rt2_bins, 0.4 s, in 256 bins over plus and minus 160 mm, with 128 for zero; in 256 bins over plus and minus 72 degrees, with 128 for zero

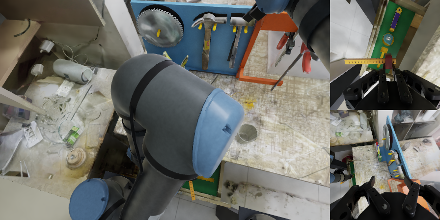R 581 -87 924, 23 41 -88, 95 -27 13, 88. L 191 13 386, 0 0 -100, 93 36 0, 21. Camera 97 -13 1296, 35 22 -91, 23 -96 -14

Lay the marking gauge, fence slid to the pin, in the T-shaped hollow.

0 128 128 128 128 128 128 0 126 126 85 128 128 184 255
